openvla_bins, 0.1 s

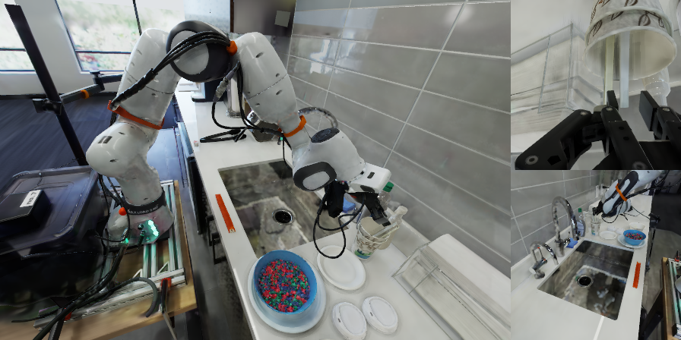R 391 149 634, 64 70 33, 18 -55 81, 28. Camera 634, 7 -82 -57

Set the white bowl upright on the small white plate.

121 131 119 134 125 136 81
